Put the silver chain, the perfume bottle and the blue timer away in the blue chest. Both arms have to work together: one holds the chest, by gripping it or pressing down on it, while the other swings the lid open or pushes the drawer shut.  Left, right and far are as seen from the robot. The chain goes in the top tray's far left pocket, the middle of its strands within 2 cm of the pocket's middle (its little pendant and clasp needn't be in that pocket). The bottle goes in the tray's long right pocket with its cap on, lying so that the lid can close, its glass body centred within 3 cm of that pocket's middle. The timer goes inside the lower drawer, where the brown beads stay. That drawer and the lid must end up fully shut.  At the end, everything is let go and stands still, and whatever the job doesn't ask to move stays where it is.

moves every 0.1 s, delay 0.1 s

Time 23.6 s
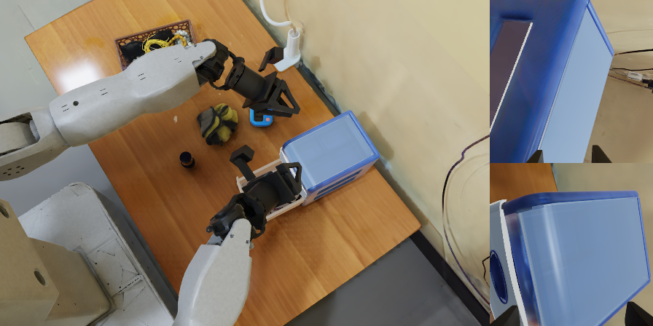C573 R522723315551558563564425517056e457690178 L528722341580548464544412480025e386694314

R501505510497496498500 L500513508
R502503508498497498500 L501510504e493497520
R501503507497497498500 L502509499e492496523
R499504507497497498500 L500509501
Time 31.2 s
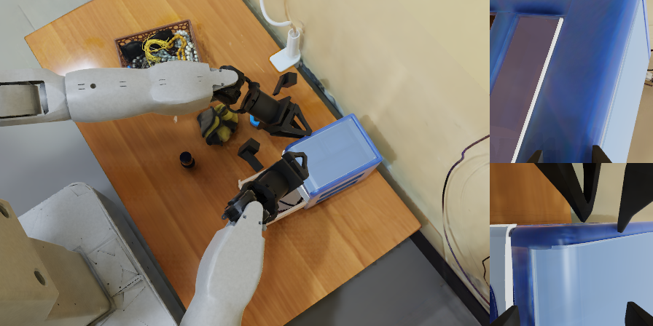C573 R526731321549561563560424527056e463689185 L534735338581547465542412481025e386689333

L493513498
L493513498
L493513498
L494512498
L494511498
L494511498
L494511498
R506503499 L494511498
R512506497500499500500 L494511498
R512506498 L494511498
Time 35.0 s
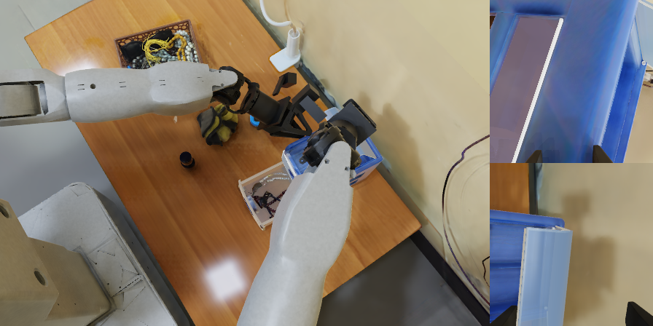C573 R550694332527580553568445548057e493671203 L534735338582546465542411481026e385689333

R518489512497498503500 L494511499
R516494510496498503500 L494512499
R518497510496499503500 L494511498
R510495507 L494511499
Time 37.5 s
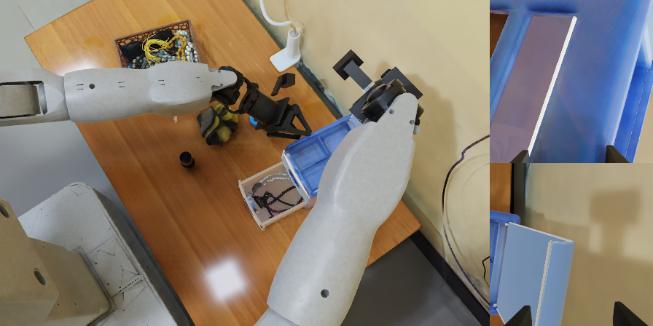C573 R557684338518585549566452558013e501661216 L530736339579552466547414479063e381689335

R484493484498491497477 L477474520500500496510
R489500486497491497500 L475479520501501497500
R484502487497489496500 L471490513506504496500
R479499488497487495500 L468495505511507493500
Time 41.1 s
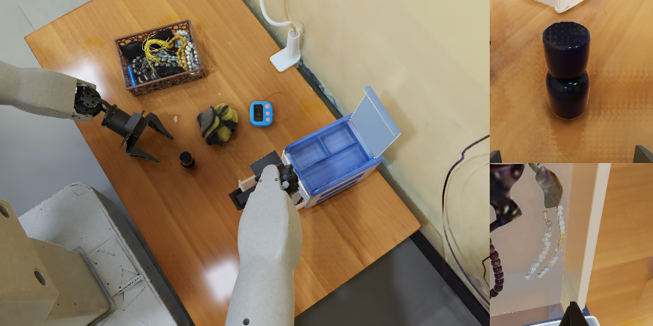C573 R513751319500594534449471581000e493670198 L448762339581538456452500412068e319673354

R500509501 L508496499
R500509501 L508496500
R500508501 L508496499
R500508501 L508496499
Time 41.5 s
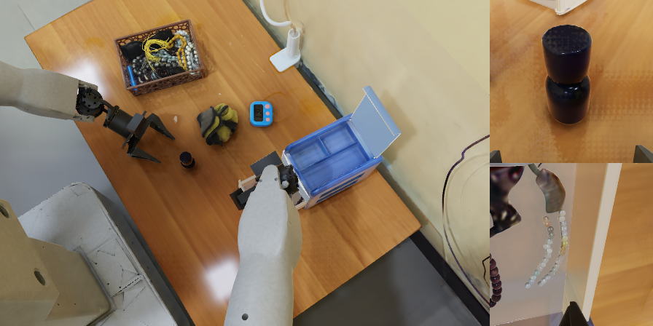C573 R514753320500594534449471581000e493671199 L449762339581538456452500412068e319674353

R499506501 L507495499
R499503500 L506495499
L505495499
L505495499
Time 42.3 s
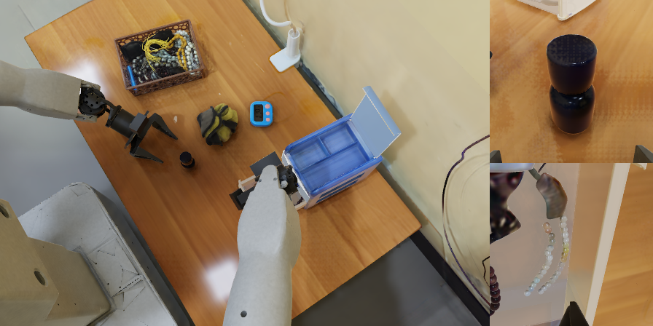C573 R513755320500594534449471581000e492672200 L450762338582537456452500412068e320674353

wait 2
R499510503
R498521505500501499500
R496528507
R492529507500502501500
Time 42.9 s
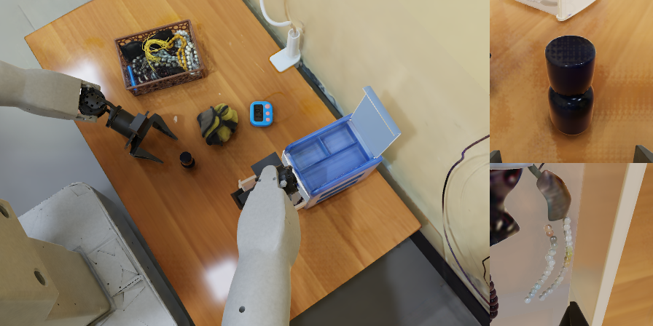C573 R513762322501594534450471581000e490673203 L450762338581537456452500412068e320674353

R495522508
R498515507
R500510505
R500507503
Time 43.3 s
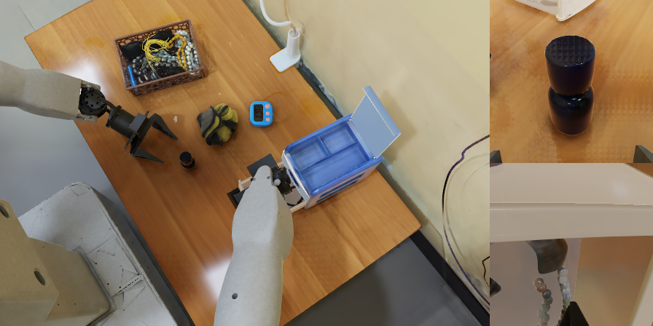C573 R511768323500594534451471582000e488676207 L450762338581537456452500412068e320674353

R502505497497501498500
R503503492494501497500
R504501490491501496500
R504500489490502495500
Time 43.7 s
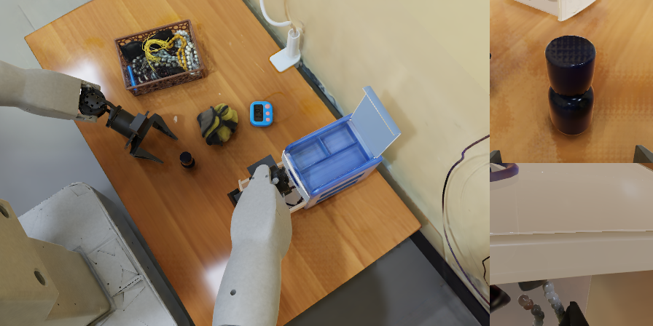C573 R512770321504596527451478584000e487676208 L450762338581537456452500412068e320674353

R503493492491502495500
R499486498493501496500
R501478501495501495500
R506473499495502492500
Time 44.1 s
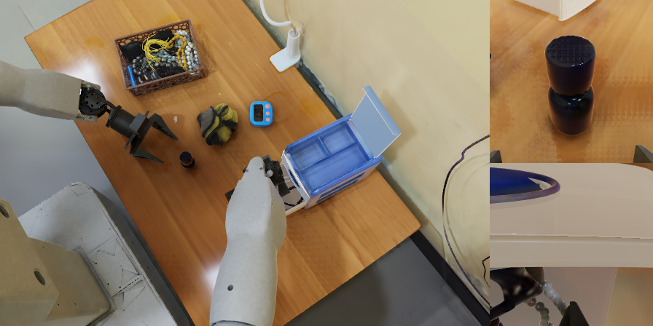C573 R512766318511598515452492587000e488676209 L450762338581537456452500412068e320674353

R505481500498501495500
R504492500
R503499498
R503499498
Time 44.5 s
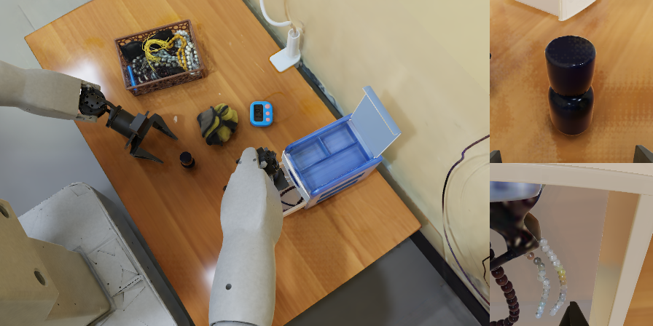C573 R513761319516598514452496588000e489675209 L450762338581537456452500412068e320674353

R502499499
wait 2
R500502499499499500532 L502501499
R500505498499498500532 L504502498
R500506498500498500524 L507502496
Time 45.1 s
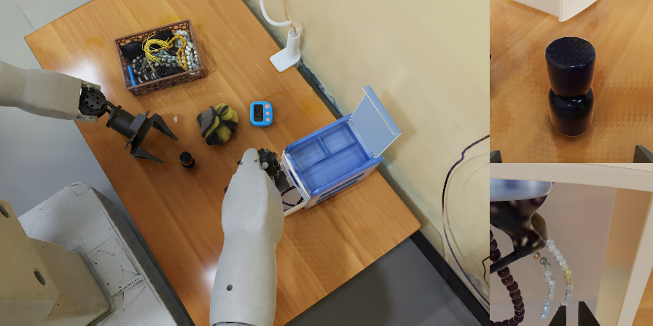C573 R514762318515598513452496587026e489674209 L451761338582537456452500412068e321675353

R500504499500498500505 L505502497
R500503499 L504503497
R500505498500498500500 L504504498
R500507498500497500500 L505505497
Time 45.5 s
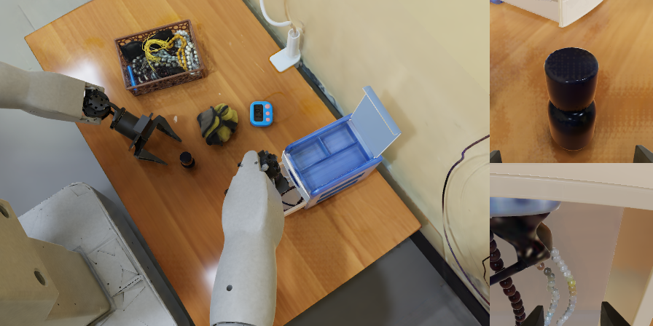C573 R513763318514598514449496586030e489675209 L453762337582537456452500412068e323676352

R501505498 L504503497
R501504497 L504503497
R501504499500498500500 L504504498
R500506498500497500500 L505504497
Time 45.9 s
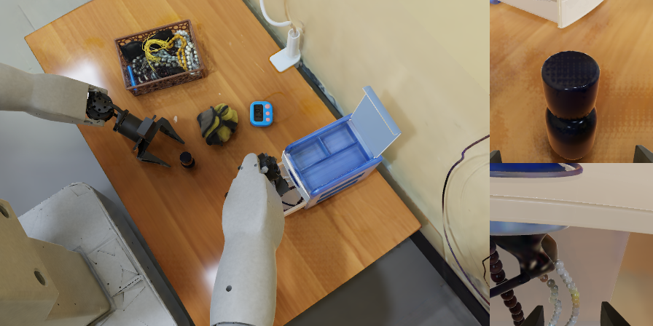C573 R513765317514598514447496585030e489675209 L455763336582537455452500412068e324677351

R501504497 L504502497
R501503498500498500500 L504503497
R501504499 L504504497
R501506498500497500500 L505504497
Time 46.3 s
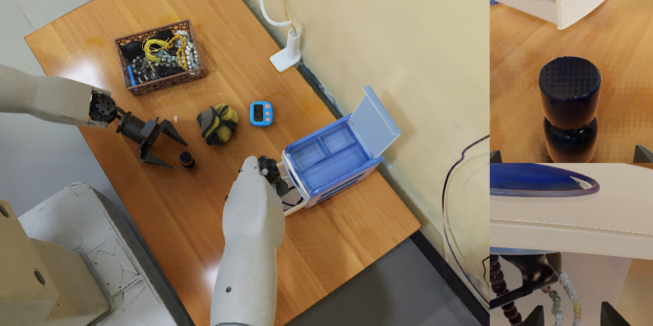C573 R513767316513598514445495583030e489675209 L457764335582537455452500412068e326678350

R501505498 L506504495
R501504498 L506504496
R502502499 L506504496
R501502499 L504503498
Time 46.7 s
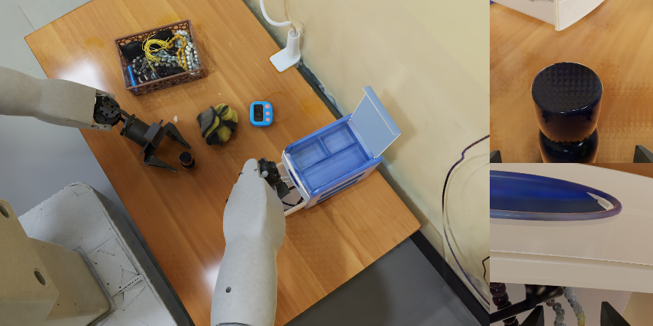C573 R513768316513598514444495583030e489675209 L459765333581536455452500412068e327680350

L504503498
R500502500 L504504498
R500502500 L505505497
L504503498
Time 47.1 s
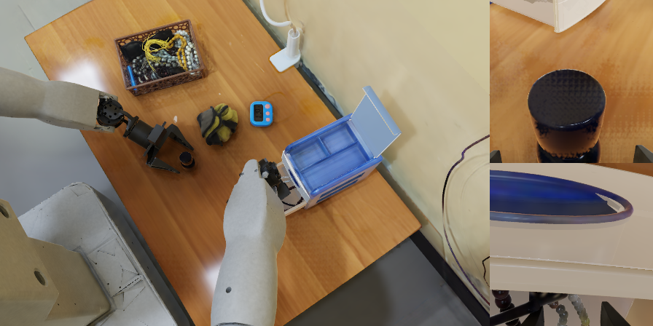C573 R514769315513598514444496583030e489675209 L461766332581536455452500412068e329681349

R500501500 L504503498
R500502501 L505503498
R499502500 L506504497
L504503497
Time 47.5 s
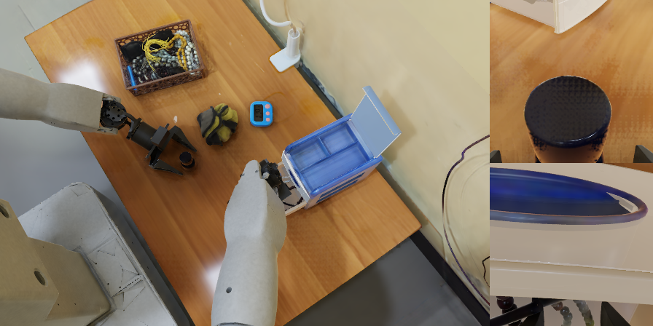C573 R514769315513598514444496583030e489675209 L463766331581537455452500412068e330682348

R499502500 L501502499
R499502500 L499502501
R500503500 L499502501
R500503499 L499502501
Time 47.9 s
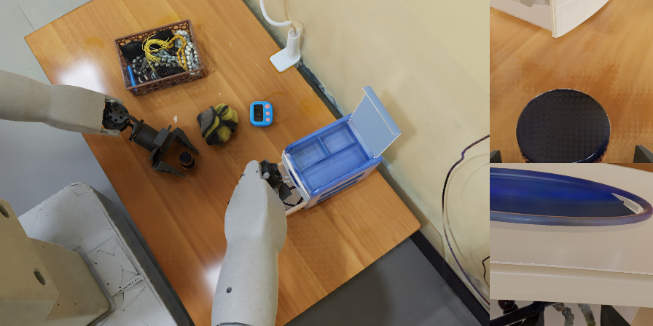C573 R514769315513598514444496583030e489674209 L463767331582536455452500412068e331682347

R500504499
R499504499
R500500500 L500500500
R500500500
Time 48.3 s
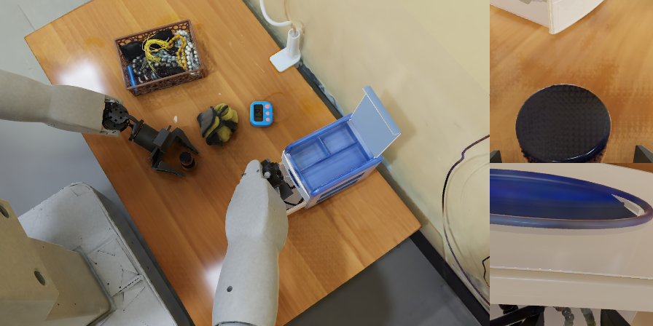C573 R515769315514598514444496583030e489674209 L463767331581537455452500412068e331682347

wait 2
R499501500500500500495 L500500500500500500495
R499501500500500500495 L500500500500500500495
R499501500500500500490 L500500500500500500490
R498500501501500500490 L500500500500500500490
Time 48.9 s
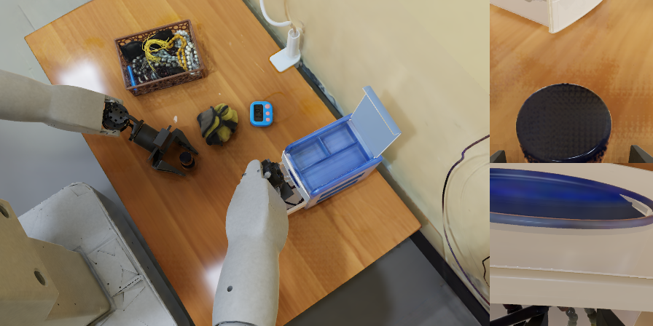C573 R515769315514598514444497583023e489674209 L463767331581537455452500412061e331682347

R498500501501500500490 L500500500500500500490
R499500500500500500491 L500500500500500500490
R500501499500500500492 L500500500500500500490
R500500499500500500492 L500500500500500500490
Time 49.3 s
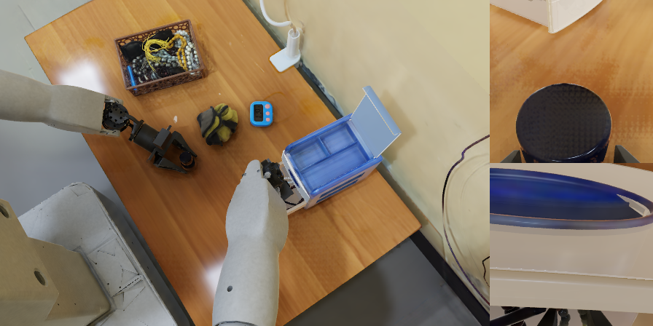C573 R515769316514598514444496583016e489674209 L463767331581537455452500412043e331682347

R500500499500500500495 L500500500500500500490
R499501499500500500495 L500500500500500500490
R499501500500500500505 L500500500500500500490
L500500500500500500490
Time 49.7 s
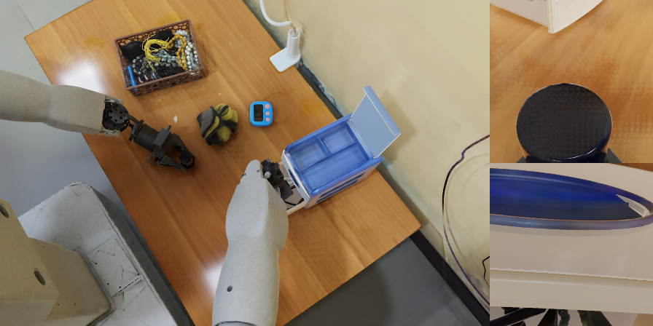C573 R515769316514598514444496583016e489674209 L463767331581537455452500412033e331682347

L500500500500500500495
L500500500500500500495
L500500500500500500495
L500500500500500500505
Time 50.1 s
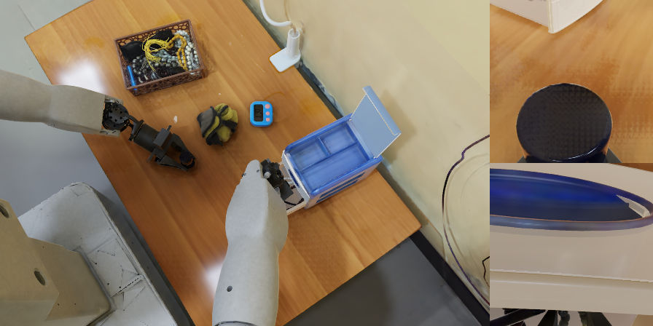C573 R515769315514598514444496583016e489675209 L463767331581537455452500412033e330681349

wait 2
R498495499 L500487500
R497491499499501501500 L500475500501501500500
R494484499497504504500 L499464500506506499500
R497478499494507506500 L498461503511510498500
R497473501494508507500 L499458505514513498500
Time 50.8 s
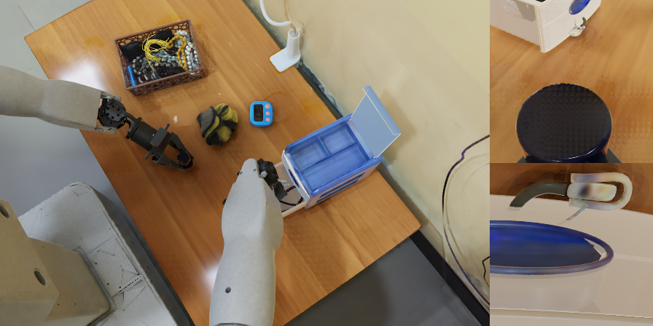C573 R510766312507600506450498586016e489675209 L462756329577542452444508418033e328676354

R497472503494508507500 L501457506515513498500
R496468503497505504500 L503459505515514498500
R495465503 L504463504515514498500
R498460504503499500500 L505472504514513499500e504488515
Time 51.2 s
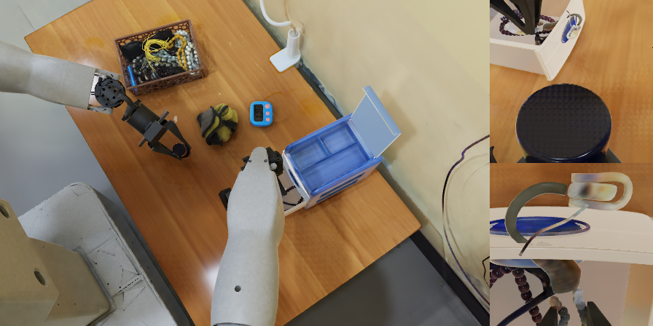C573 R506757313501600502454499589016e490674208 L463743331570550448432524431033e327670362

R506458501 L507476504513512499500e507492512
R511466500 L507484503509508499500
R510465503502500499500 L508485502509509498500
R506462504 L508487502511511498500
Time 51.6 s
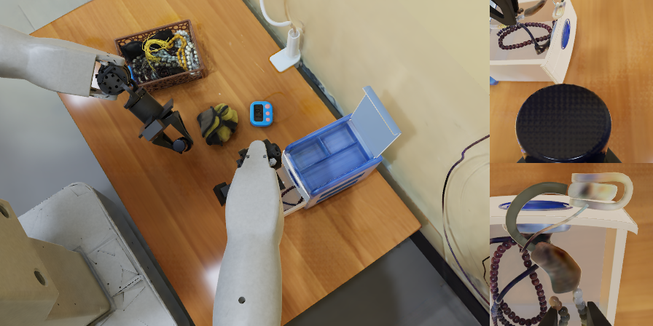C573 R507745312501600503454498589016e492672205 L465736332563557447423534446033e329666367

R505466504503500499500 L507490503509509499500
R509464506504500499500 L511486506509509498500
R511462504 L511486505512512499500
R511472503 L509488503509509499500
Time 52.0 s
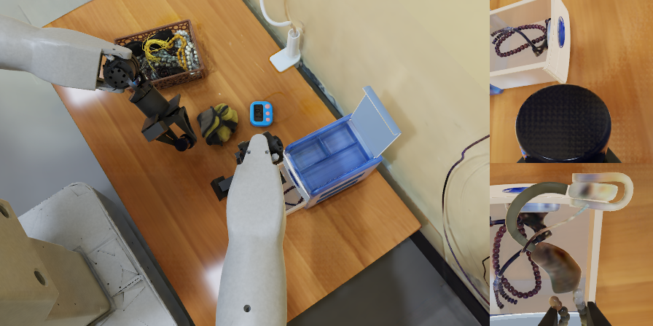C573 R506733313499600505453495588016e495669203 L467734334555566448416541464033e333665370

R522479512503500499500 L512485504509508498500
R530485516503499500500 L510487504512511498500
R538489518503500500500 L509488502513514499500
R541490521503500499500 L515483504512513497500
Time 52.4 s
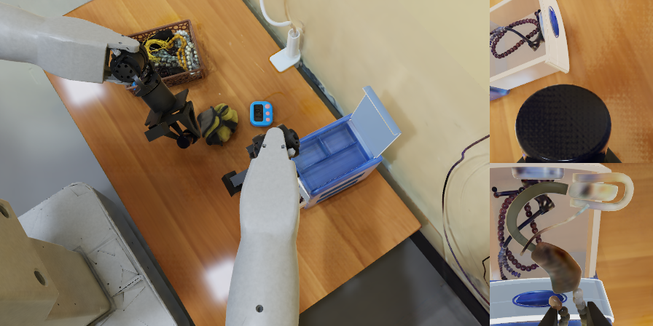C573 R515729316499600508453493588016e498666205 L469731335548573451413546484033e339663373

R531490519 L514485504509508497500
R530492518502500499500 L512487502509508498500
R533492520503499500500e512484519 L509491501511511499500
R530493516e513483517 L508494500509510499500
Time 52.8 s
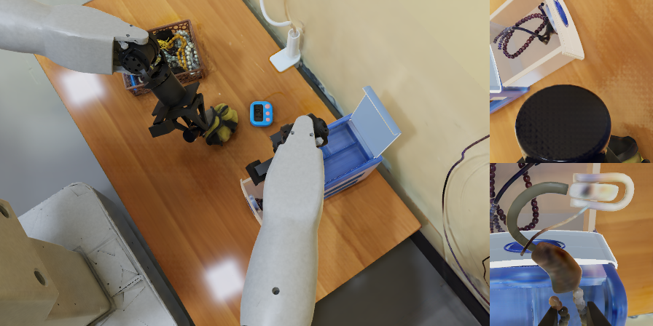C573 R527729323498599511452489587015e501662212 L474727337543580458413549505033e345661376

R535488517502500498500 L513489501509510498500
R536489520503500499500 L514488504512511498500
R526494514 L512490504509508499500
R517495512e509485512 L513491502509509498500
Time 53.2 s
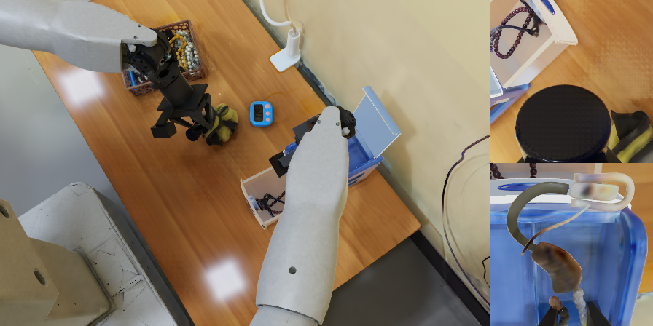C573 R537728326498599512452489587015e503659218 L478723339540584464415549521033e350660377

R514496511e510484511 L513494503512512498500
R520496510 L516495504515514499500
R521493511 L521491505514513498500
R516496510 L521490506514512497500
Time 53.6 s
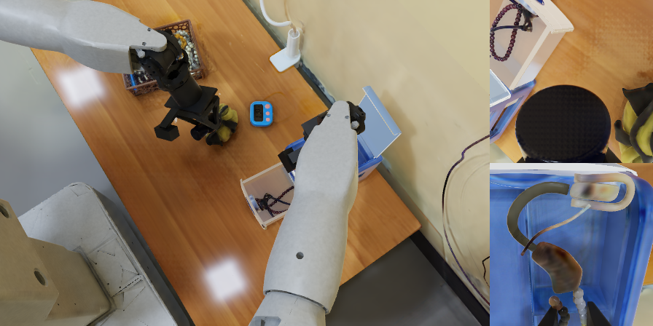C573 R541730329498599513452488587015e505655222 L482722340535590473422544544033e357659378

R511498509e507487510 L516493506511510498500
R510497507e508485508 L512496504509508499500e513502498
R511492505 L507499502505505500500e507503497
R510489506 L505499499504504499500
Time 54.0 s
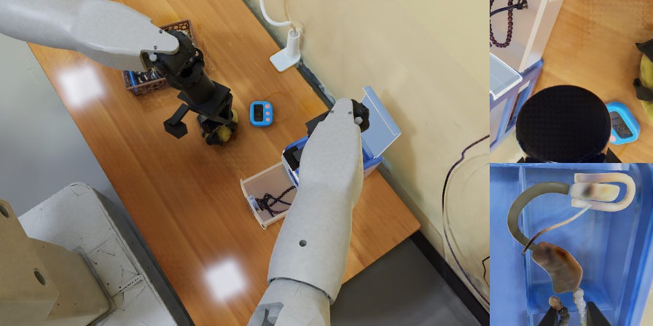C573 R543732330498599512451488586015e506653225 L487720343535592482429539559033e363658378

R506491505 L506499500505505499500
R505494503e508488500 L507499503506506499500
R504494503e509486500 L508497501506506500500
R508490503 L508496503506505499500
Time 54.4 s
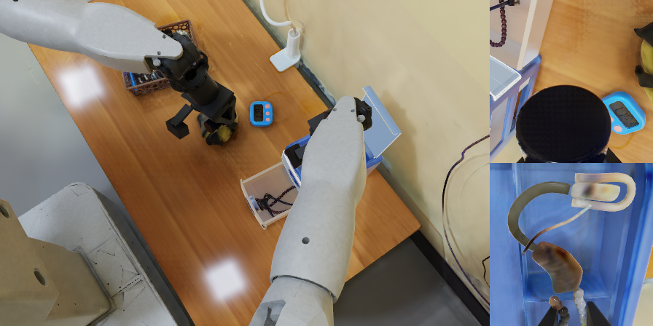C573 R542732331497599512451488586015e507651226 L489721343535593486434535566033e365659378

R507491504 L506497502503503499500
R502498500 L502499500
R499502498
R499502499
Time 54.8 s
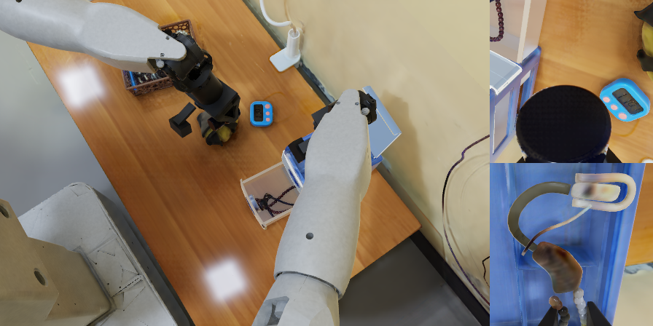C573 R545728333499599514451487586015e508649226 L490720344535593488435533569033e367658378

R499502499
hold
hold
hold
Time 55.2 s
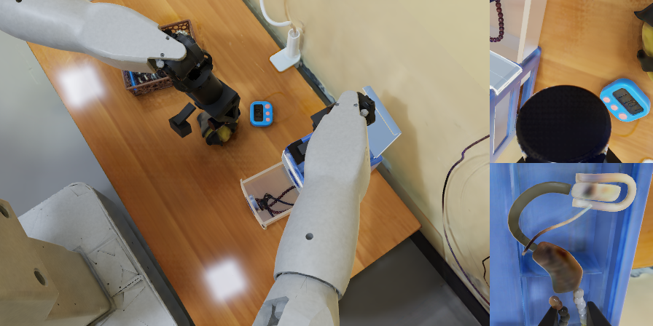C573 R544729332499599514451487586015e508649226 L490720344535593488436533569033e367658378

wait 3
R503504501501500501500
R506508502502501501500
R508510502500503500500
R505509503499504500500
R499510506499506500500e499497510
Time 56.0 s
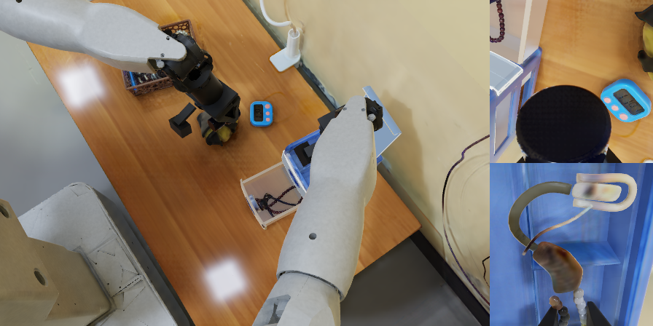C573 R548732332499599515457486589013e508649228 L490720344535593488436533569033e367658378

R497511506500507499500e499497508
R499506503500504499495
R502501504501503498495
R501503503501503496495
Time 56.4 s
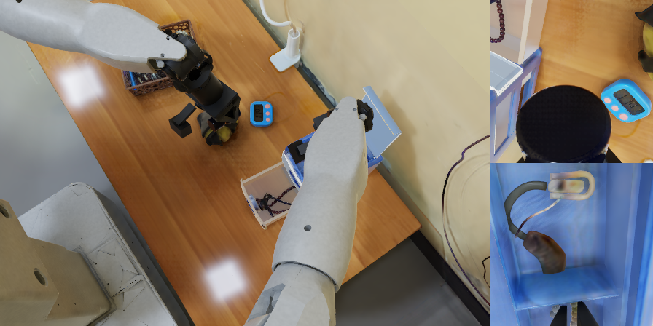C573 R547736333502599515462487592000e507649229 L490720344535593488436533569033e367658378

R500500500500500500500
R500500500500500500500
hold
R501501500500501499505
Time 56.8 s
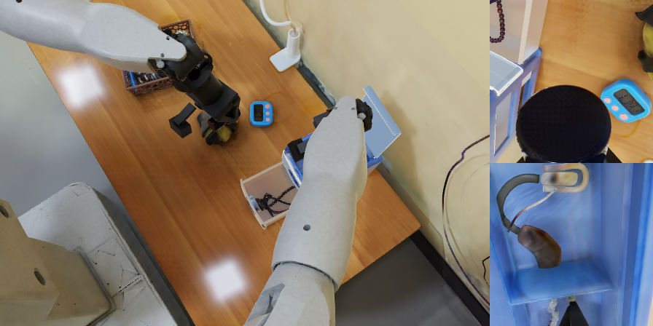C573 R547736334503599515463487592000e507649229 L490720344535593488436533569033e367658378

R500500500
hold
R500485499 L512500495502501500500
R500471497 L524499490505503500500
R504463493501501500500 L533497484506505499500
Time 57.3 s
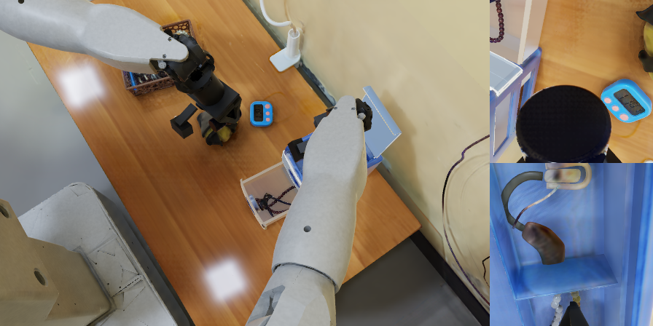C573 R545733333502599514463488592000e508648227 L493721343534594490436530570033e371659376

R509460491502502499500 L536494481505506498500
R515469480503506500500 L530495486504505498500
R518481471504510502500 L525496490504503499500
R521488464504512502500 L521498493504503499500
